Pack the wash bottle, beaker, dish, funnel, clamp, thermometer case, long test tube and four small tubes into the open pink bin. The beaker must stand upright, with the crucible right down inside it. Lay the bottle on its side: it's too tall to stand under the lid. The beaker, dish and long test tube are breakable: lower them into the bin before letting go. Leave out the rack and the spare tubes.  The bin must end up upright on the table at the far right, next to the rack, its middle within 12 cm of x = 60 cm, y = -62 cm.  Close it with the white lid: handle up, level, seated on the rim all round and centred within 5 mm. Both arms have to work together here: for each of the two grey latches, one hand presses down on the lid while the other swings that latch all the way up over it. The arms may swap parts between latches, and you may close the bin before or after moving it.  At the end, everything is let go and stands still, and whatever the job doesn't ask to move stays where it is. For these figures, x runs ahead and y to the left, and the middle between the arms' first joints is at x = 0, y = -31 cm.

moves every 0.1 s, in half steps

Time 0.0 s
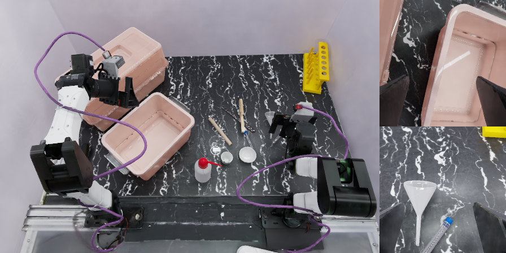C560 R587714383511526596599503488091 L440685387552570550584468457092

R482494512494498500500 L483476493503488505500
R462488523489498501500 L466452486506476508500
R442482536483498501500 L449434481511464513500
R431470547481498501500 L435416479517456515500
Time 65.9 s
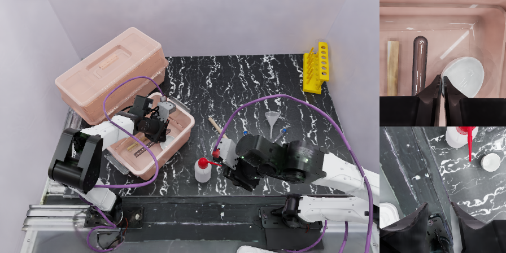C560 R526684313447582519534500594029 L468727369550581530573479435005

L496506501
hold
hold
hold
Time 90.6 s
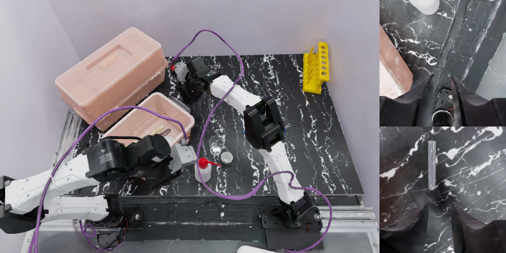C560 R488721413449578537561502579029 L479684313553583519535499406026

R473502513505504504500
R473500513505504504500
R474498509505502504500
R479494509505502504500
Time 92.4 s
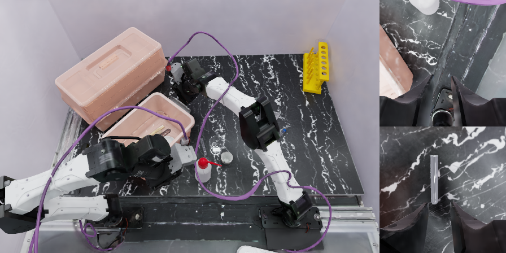C560 R484724415449576539562501578029 L479684313553583519535499406026

R490516506
R491510504
R491510502
R491510502
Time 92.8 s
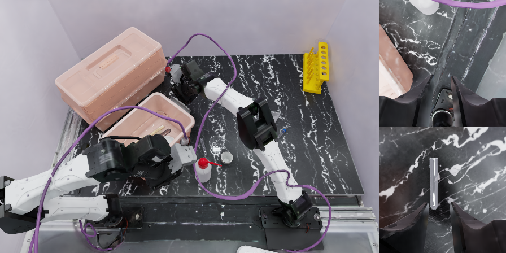C560 R483726416449577539562501578029 L479684313553583519535499406026

R490512506
R492514506
R493516504
R493518502
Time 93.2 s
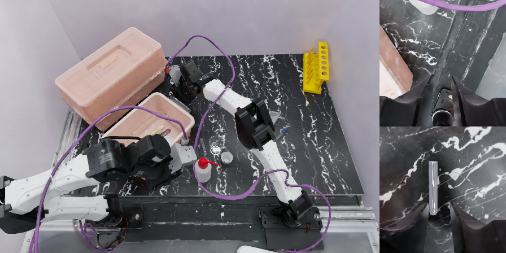C560 R482728417449576539562501578029 L479684313553583519535499406026

R493516502
R491514504
R491514504
R491514504
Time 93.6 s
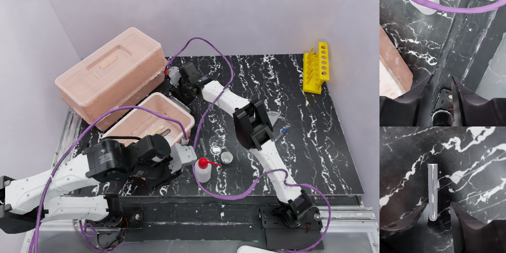C560 R481731417449577539562501578029 L479684313553583519535499406026

R495516503
R496516501
R496518501
R498520501
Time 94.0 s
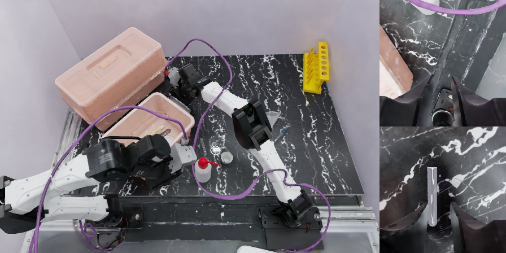C560 R480733418448576540562501578029 L479684313553583519535499406026

R499526498
R502532494
R500500500500500500500
R500500500
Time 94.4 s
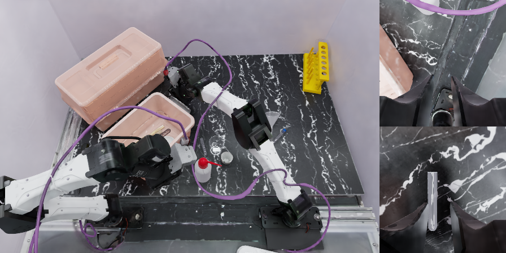C560 R479733419447574542562501578029 L479684313553583519535499406026

hold
R503502497
R506506493497500497470
R507508491497500497470
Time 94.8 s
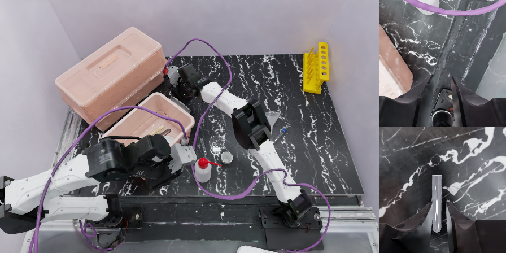C560 R479732420447573542562500578015 L479684313553583519535499406026

R507508491497500497481
R506508493497500497490
R506508493497500497490
R506508493497500497490
R510480488
R513454485
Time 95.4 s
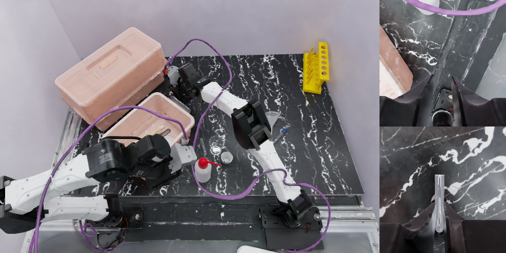C560 R479732420447574542562500578010 L479684313553583519535499406026

R521422477
R527390470
R527368472
R523350479507500506490
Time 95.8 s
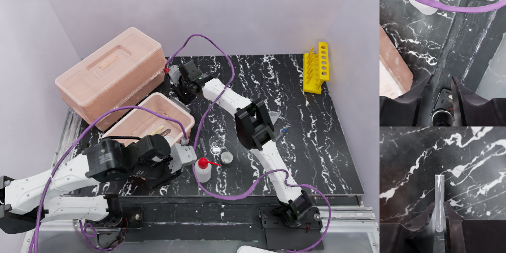C560 R482725415450578538562502578010 L479684313553583519535499406026

R515374492510500507490
R509410498509500507490
R505444504507500506490
R503462505505500504490
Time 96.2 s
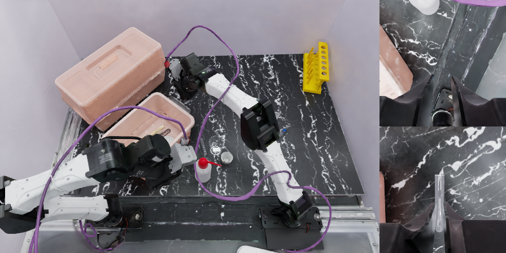C560 R484717413450577539562502578010 L479684313553583519535499406026

R502460507507500506490
R500458508509500507490
R499458510509500507490
R497460510509500507490
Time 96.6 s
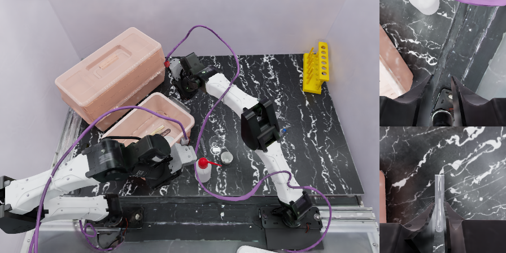C560 R484715413449577539562502578010 L479684313553583519535499406026

R498466508509500505490
R498476508505500504490
R498490506
R499504504
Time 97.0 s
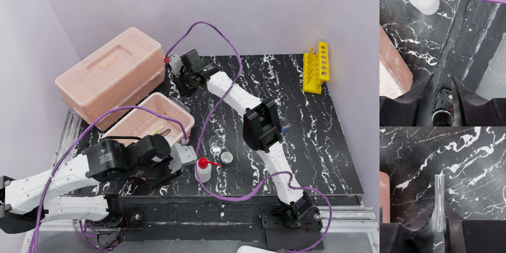C560 R483711414448575541562501578010 L479684313553583519535499406026

R499508504
R499508504
R499508504
R499508504
R499506504
R499506504
R499508502
R502514501
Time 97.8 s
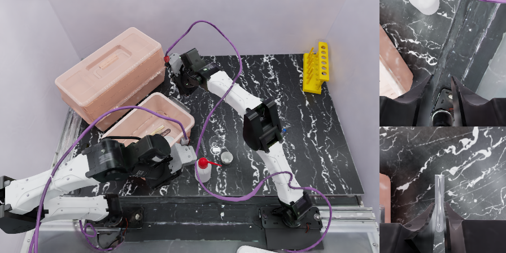C560 R483709414447574542562500578010 L479684313553583519535499406026

R502518499
R502516499
R502516499
R502516499
R502514499
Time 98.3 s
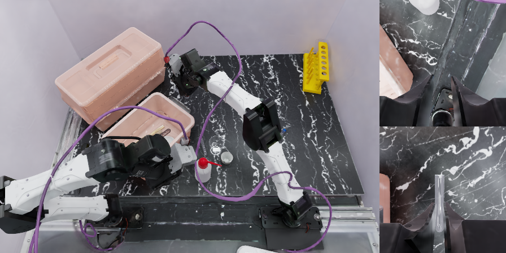C560 R483711414447574541562500578010 L479684313553583519535499406026

R502510499
R502504499
hold
hold
R498472491502492501490
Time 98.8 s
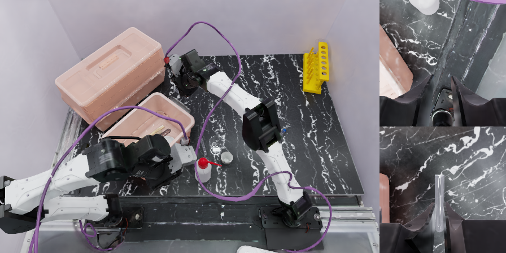C560 R483711414448575541562500578010 L479684313553583519535499406026

R496444484504484499490
R492412471508470500490
R484386460512458503490
R481388443512448503490
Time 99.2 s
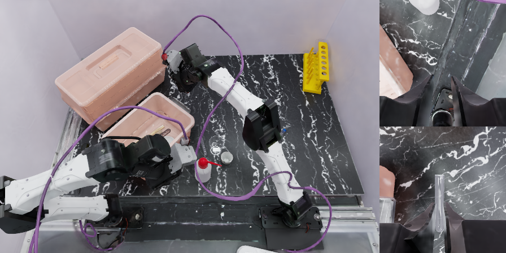C560 R482702413443573539553496585010 L479684313553583519535499406026

R479390428512444501490
R473400413512440501490
R467400403512438501490
R460404391513438504490
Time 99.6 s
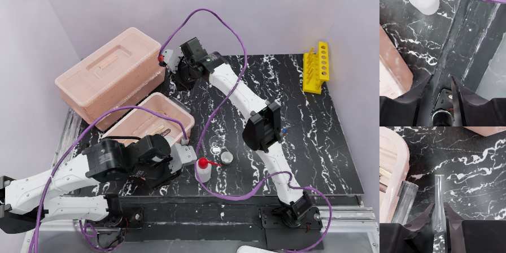C560 R480695407437572528532492594010 L479684313553583519535499406026

R451404378513436504490
R461424397509450505490
R468436393507450504490
R472440394508452502490
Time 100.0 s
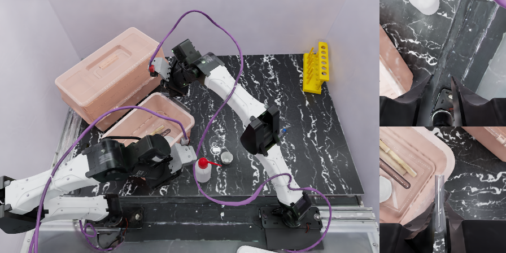C560 R474690396432572515509488599010 L479684313553583519535499406026

R481440407507460504490
R479446398509458505490
R478462388507456504490
R474486387507454504490
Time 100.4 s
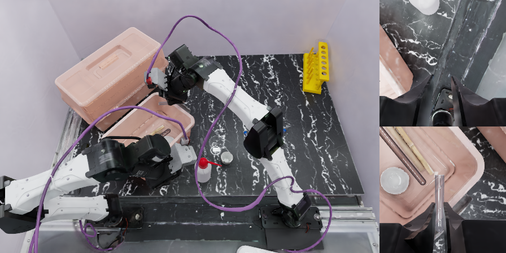C560 R472690385433574504492487599010 L479684313553583519535499406026

R463496396509452507490
R460498414510456509490
R456512429508460509490
R457524438506462508490
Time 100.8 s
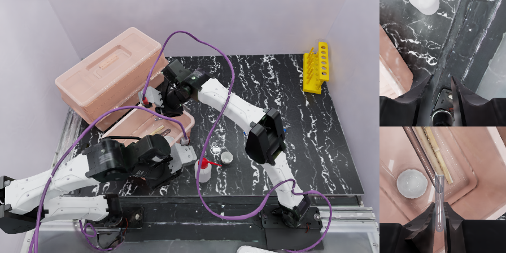C560 R468697374435575494474485595010 L479684313553583519535499406026

R454530441504462507490
R462520452502470507490
R461538456499472504490
R460564457496472501490
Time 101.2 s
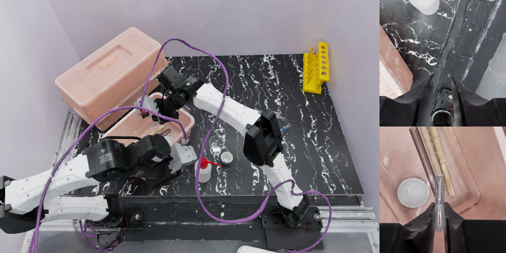C560 R464700371434574489463480591010 L479684313553583519535499406026

R463576460492474498490
R461588462491474495490
R460580464491474495490
R461556470492478500490
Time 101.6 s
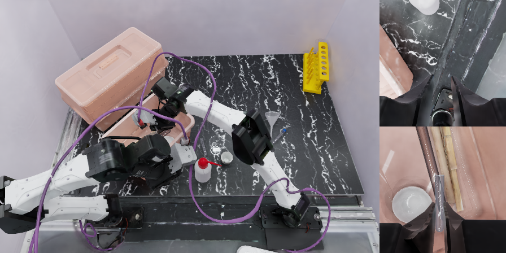C560 R460716370439577482454484588010 L479684313553583519535499406026

R463538471493480502490
R472524467493482502490
R476518466493484502490
R481516465491486502490
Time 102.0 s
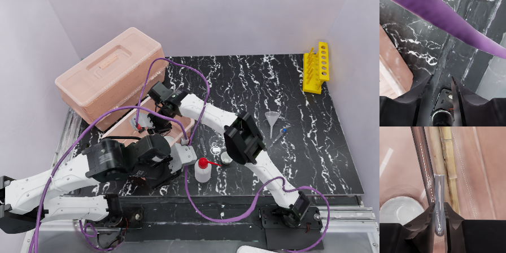C560 R456722370440577480450484585010 L479684313553583519535499406026

R485516465491488502490
R487514465491490502490
R488510468491492502490
R488514468491492502490
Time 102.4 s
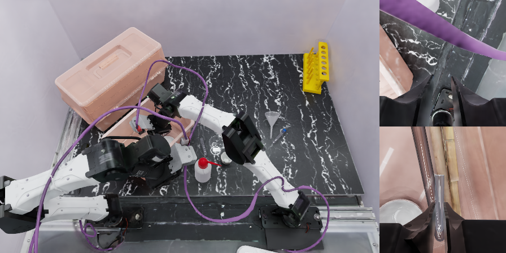C560 R456724370440578479449484585010 L479684313553583519535499406026

R489520466491492502490
R491524464491492502490
R494522463489492501490
R491514464489492501490
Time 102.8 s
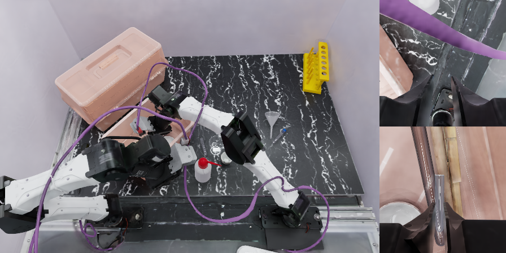C560 R456727370440577479449484584010 L479684313553583519535499406026

R491504464491492502490
R491504464491492502490
R491504464491492502490
R493502465490492499490
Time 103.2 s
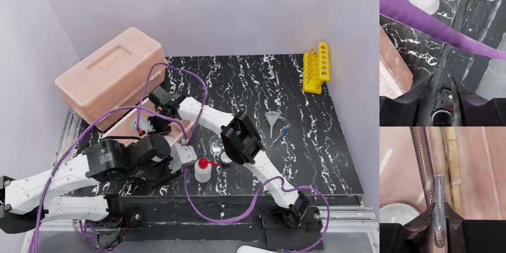C560 R455727370440577478448483584010 L479684313553583519535499406026

R495502467490494499490
R499504473492496498490
R503504482494498498490
R507506491
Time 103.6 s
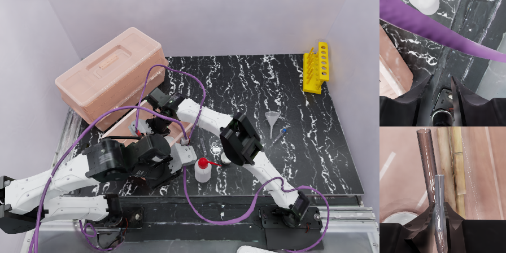C560 R454726367439575475446484583010 L479684313553583519535499406026

R508506494
R509506496
R509506496497502495490
R509504496
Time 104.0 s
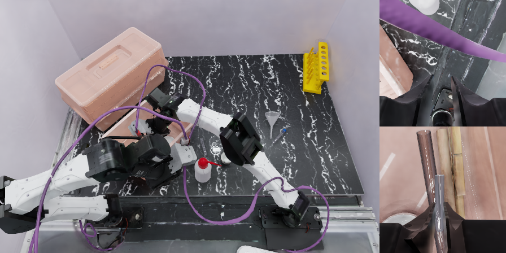C560 R453726367439575474446484583010 L479684313553583519535499406026

R509504498
R509504498
R509504498 L493484525499492502500
R509504498 L486468550499482504500
R509504498 L486470550501482504500
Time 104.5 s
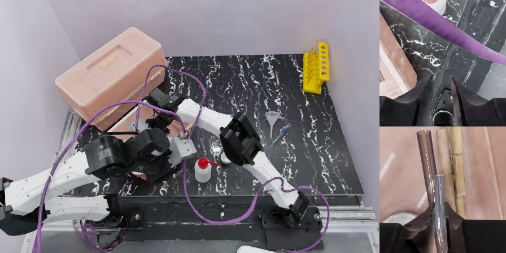C560 R453726367439575474446484583010 L479681318553582523541499409026

R507504498 L475476553498480506500
R509504498 L465486550497480510500
R509504498 L456480568497472510500
R507504498 L466486546495482509500
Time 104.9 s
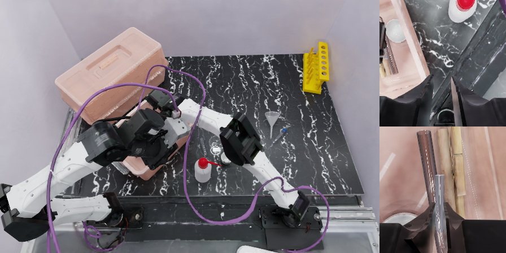C560 R453726366439575474446484583010 L476676329548582532554501416026

R507504498 L463492543496482507500
R509504498 L456494544496482507500
R507504498 L448490558496474505500
R507504498 L443488563499472504500
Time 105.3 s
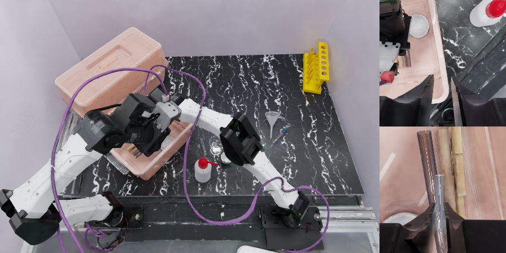C560 R453726366439575474446484583010 L469673338541582540566503425026

R506504500 L441490560499472504500
R506504500 L443492553499474504500
R506504500 L442490552499472502500
R506504500 L438490551500472500500
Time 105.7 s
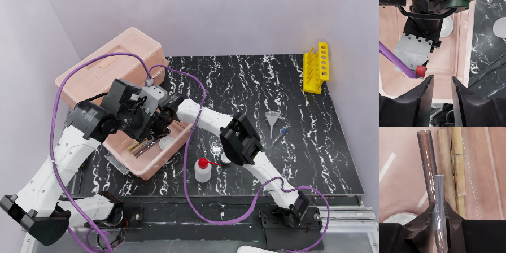C560 R453726366439575474446484583010 L460671349533581548578505438026

R506504500 L438492549500472500500
R506504500 L436490548502472499500
R506504500 L438490549505472497500
R506504500 L441490546505474495500
